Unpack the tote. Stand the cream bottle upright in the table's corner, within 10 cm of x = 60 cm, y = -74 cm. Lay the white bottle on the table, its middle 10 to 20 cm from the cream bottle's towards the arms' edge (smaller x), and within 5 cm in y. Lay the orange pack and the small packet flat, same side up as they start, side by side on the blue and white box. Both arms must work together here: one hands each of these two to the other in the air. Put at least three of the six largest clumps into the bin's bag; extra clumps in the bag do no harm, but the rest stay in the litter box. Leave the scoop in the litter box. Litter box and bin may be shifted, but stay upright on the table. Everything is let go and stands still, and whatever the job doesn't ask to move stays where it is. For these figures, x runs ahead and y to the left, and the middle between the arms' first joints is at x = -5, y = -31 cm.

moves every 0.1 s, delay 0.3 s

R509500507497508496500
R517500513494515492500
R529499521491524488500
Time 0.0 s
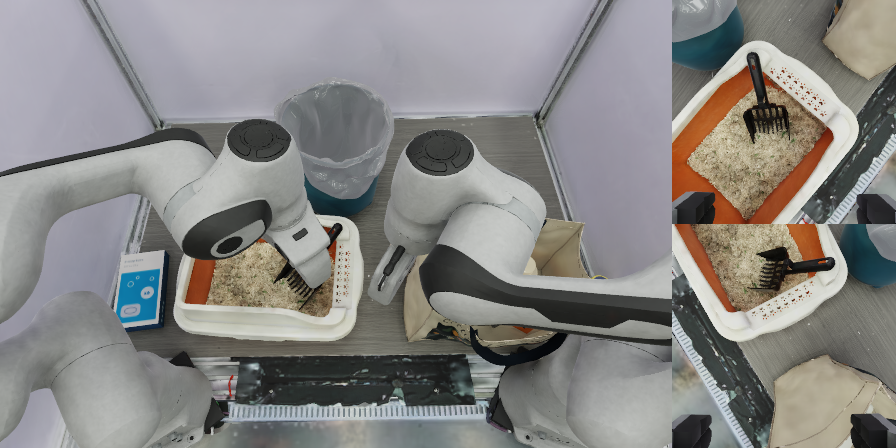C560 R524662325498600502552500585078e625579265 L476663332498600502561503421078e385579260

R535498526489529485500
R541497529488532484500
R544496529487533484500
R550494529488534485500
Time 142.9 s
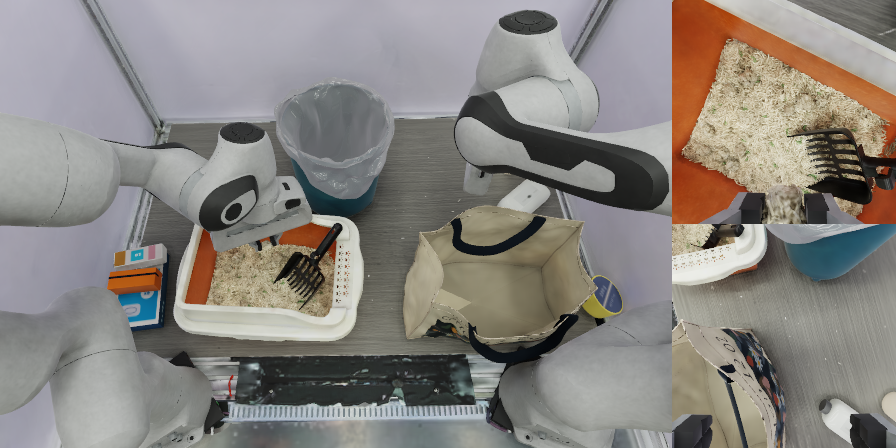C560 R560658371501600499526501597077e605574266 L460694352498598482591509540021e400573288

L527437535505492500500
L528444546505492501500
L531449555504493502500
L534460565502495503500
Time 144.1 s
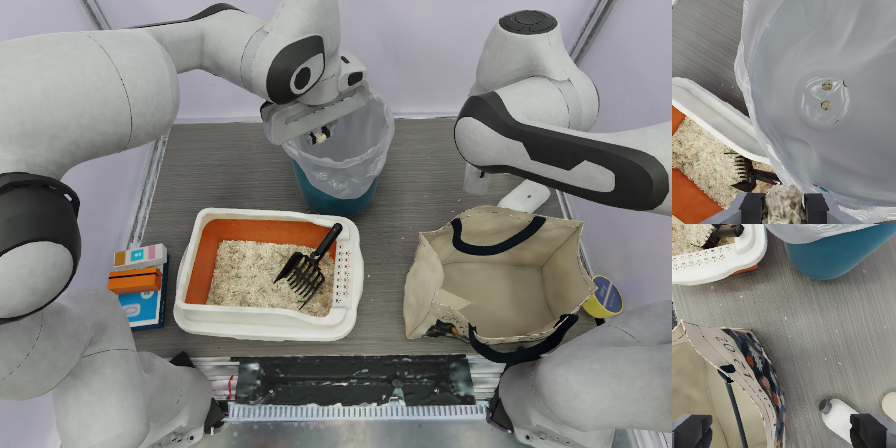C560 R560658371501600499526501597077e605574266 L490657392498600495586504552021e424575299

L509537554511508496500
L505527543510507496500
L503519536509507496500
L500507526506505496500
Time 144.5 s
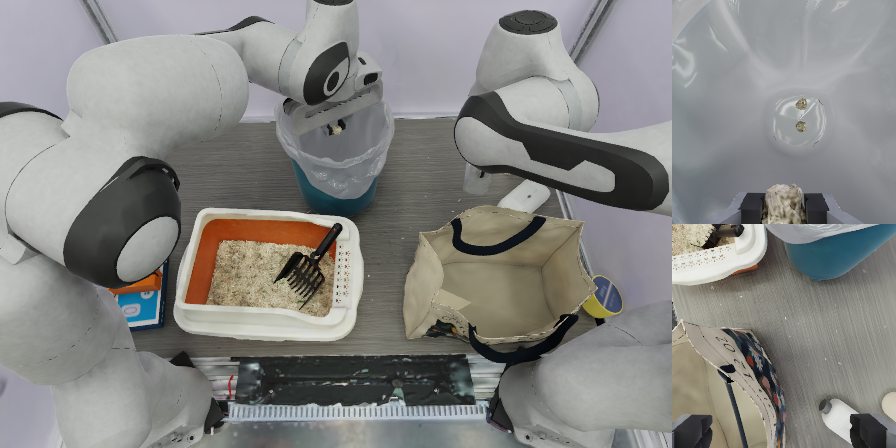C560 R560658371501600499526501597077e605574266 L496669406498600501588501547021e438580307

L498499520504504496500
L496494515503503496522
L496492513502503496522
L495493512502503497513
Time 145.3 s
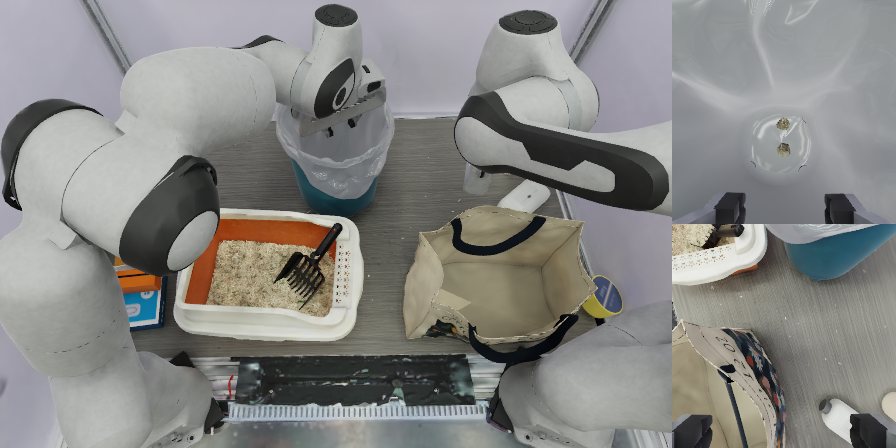C560 R560658371501600499526501597077e605574266 L498677414500600509590496543042e444585311

hold
L501499497
L501499498
L500499498
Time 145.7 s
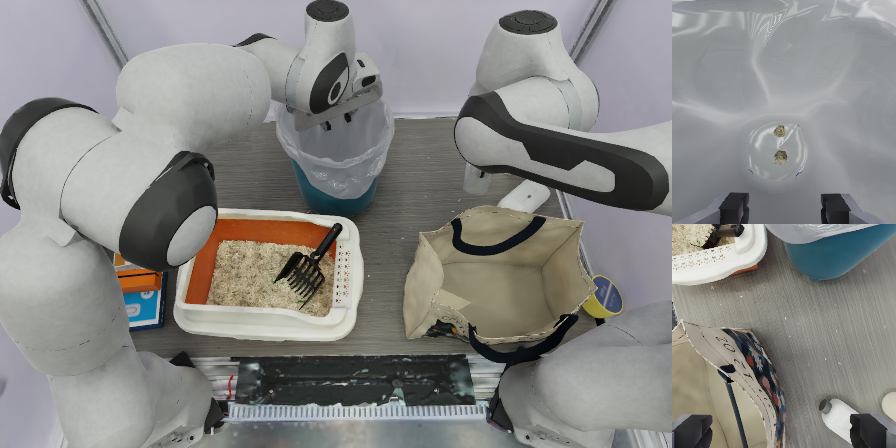C560 R560658371501600499526501597077e605574266 L497676417503599510591493541040e443585312

hold
hold
hold
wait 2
L499501499
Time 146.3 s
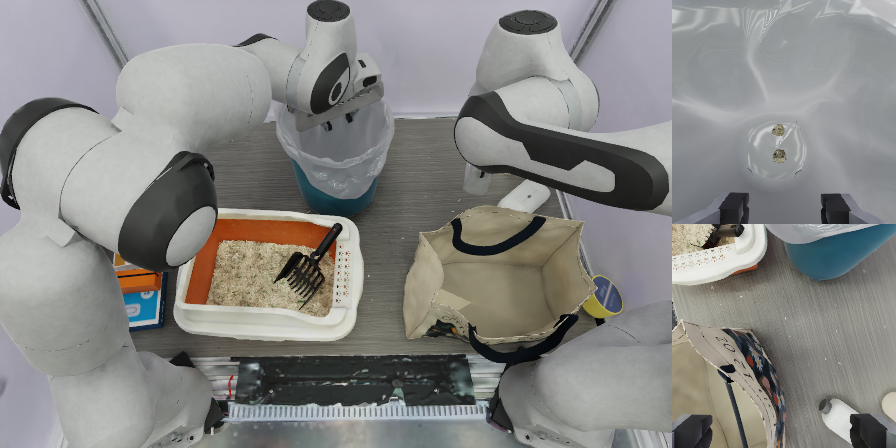C560 R560658371501600499526501597077e605574266 L497676417503599510591493540040e443584312

L499501499
L499501499
L499501499
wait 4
L498482498
L496465497
L485446492500499501538
L473434487500499502538
L455441479500499502524
L441453471
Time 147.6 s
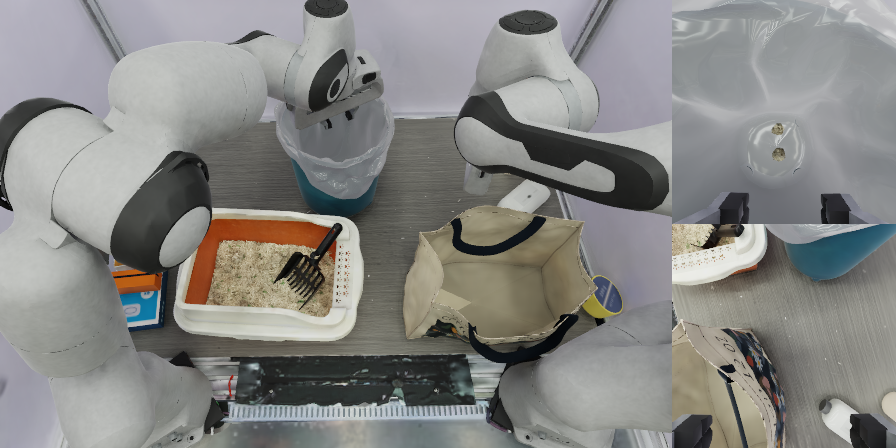C560 R560658371501600499526501597077e605574266 L497672416504599510591492540047e440583310

L431467463
L427476458
L435482460
L444484465
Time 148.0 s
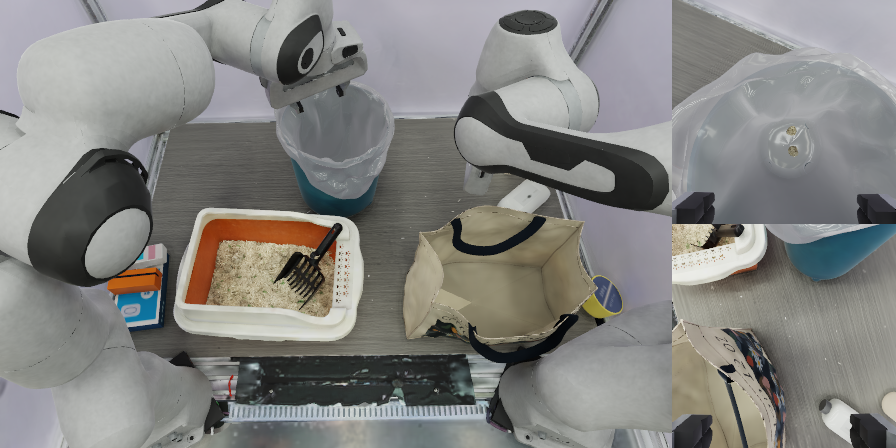C560 R560658371501600499526501597077e605574266 L486655412504599511591492540078e428577303

L463489475
L479493485
L491497493
L496500498500498503500
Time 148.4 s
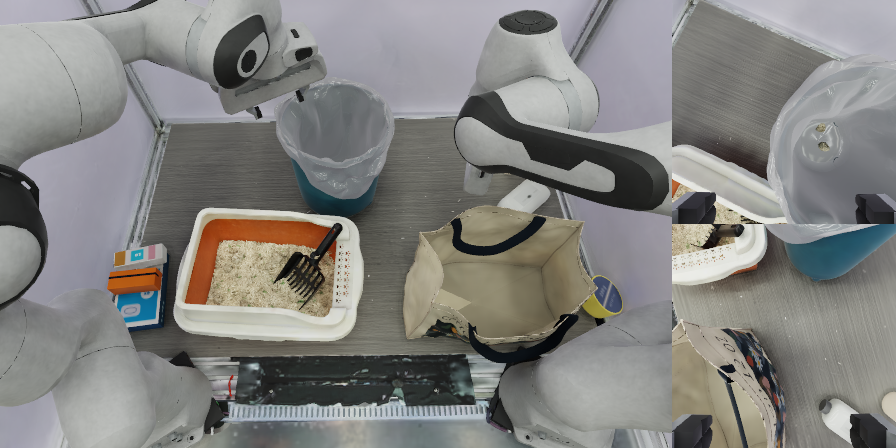C560 R560658371501600499526501597077e605574266 L468649403504599510591492540077e412573294

L497500501500498504500
L497499502501498504500
L498498502501498503500
L499498502
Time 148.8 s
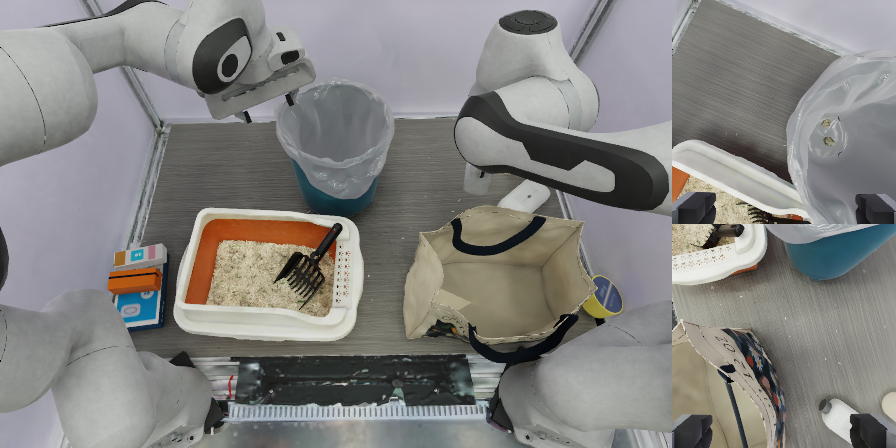C560 R560658371501600499526501597077e605574266 L464648399506599510591491540077e407572291

L500498502
L500498502
L500498502
L499499502
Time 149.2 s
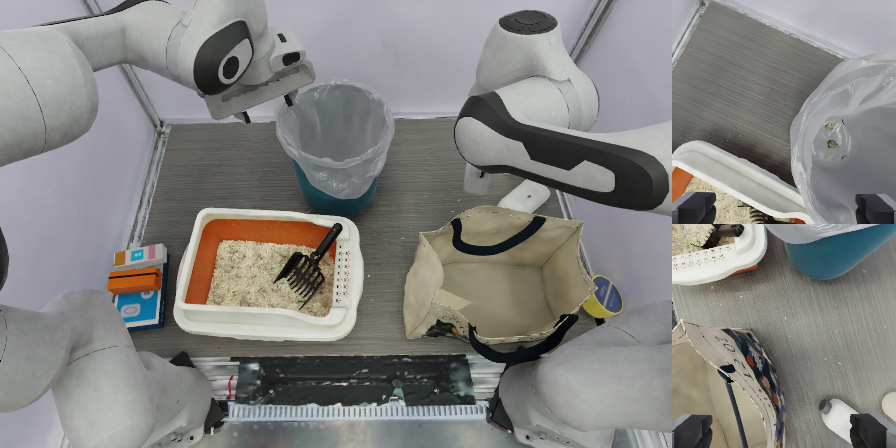C560 R560658371501600499526501597077e605574266 L464649399503599510591493541077e407572291

L499500502
L499500502
hold
hold
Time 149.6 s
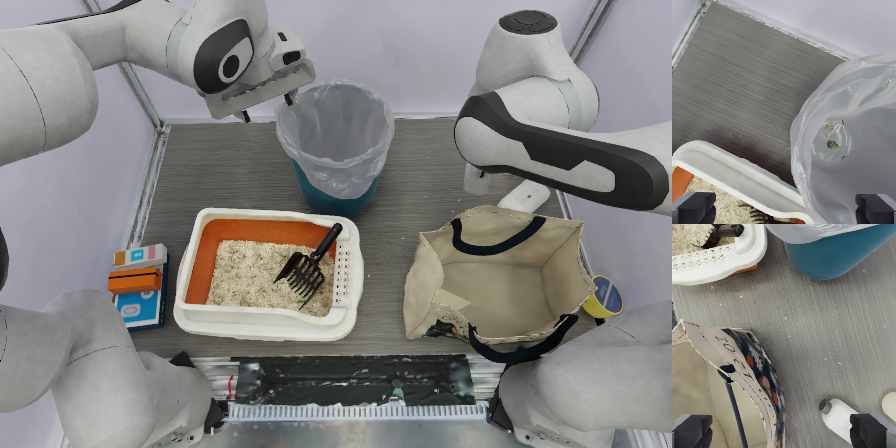C560 R560658371501600499526501597077e605574266 L464648400503599511591493541077e407572291

hold
hold
hold
hold
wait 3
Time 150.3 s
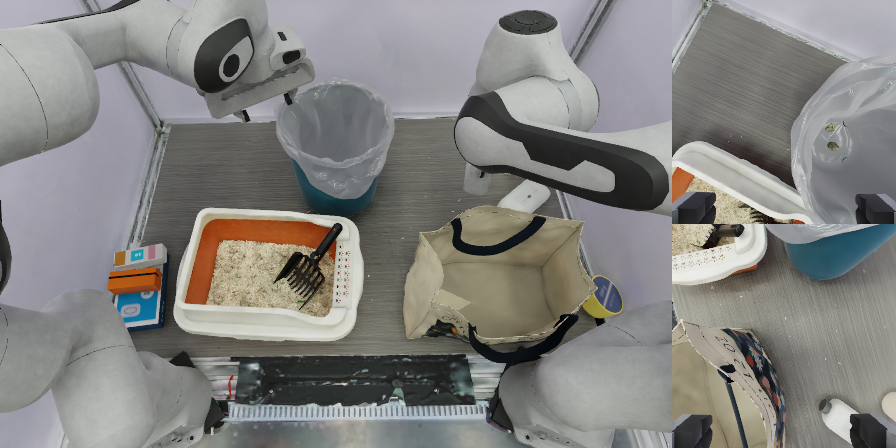C560 R560658371501600499526501597077e605574266 L464648400502599511591493542077e407572291

hold
hold
hold
hold
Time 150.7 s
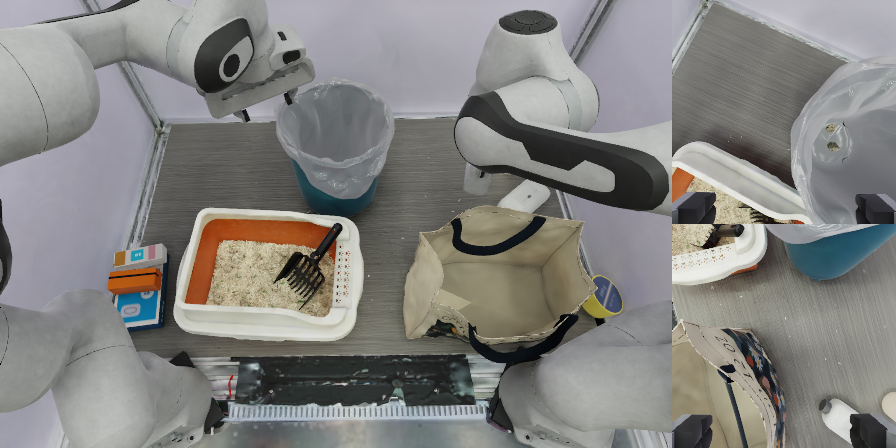C560 R560658371501600499526501597077e605574266 L464648400502599511591493542077e407572291

hold
hold
hold
hold
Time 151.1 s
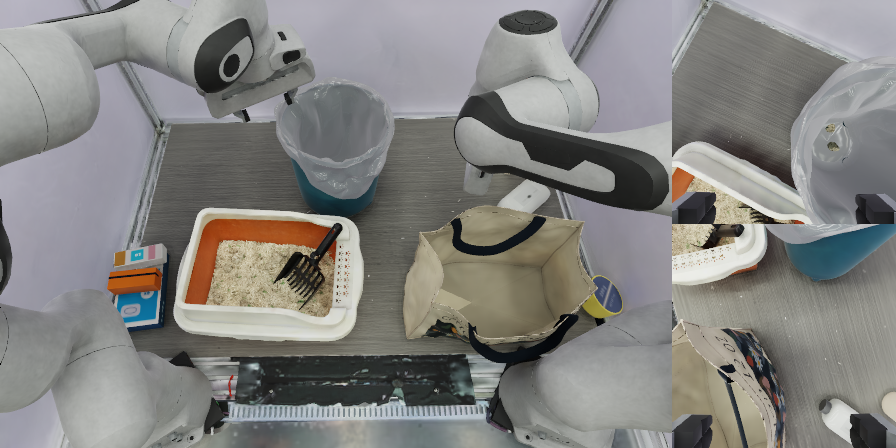C560 R560658371501600499526501597077e605574266 L464648400502599511591493542077e407572291

hold
hold
hold
hold
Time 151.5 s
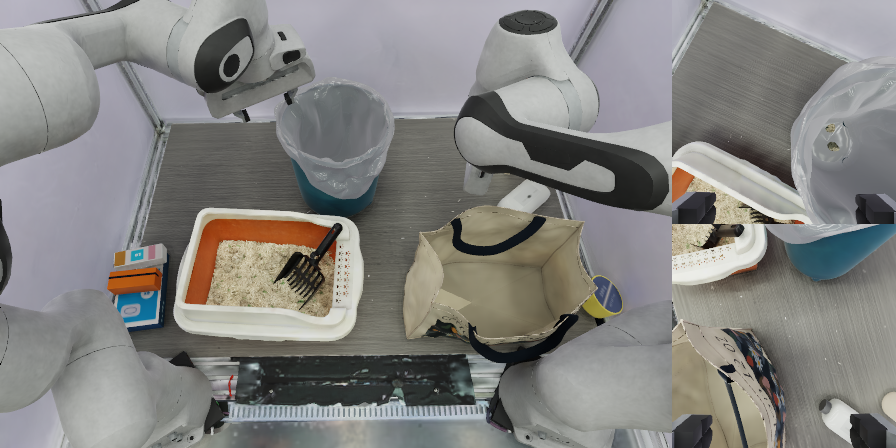C560 R560658371501600499526501597077e605574266 L464648400502599511591493542077e407572291

done
